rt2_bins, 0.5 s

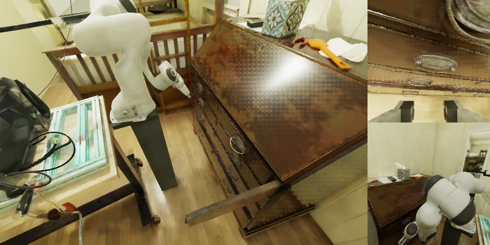R 322 256 120, 48 -31 -82, -2 -94 34, 31. Camera 64 -644 772, 15 70 -70, 95 -30 -9

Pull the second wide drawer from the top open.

0 129 128 128 128 128 129 151
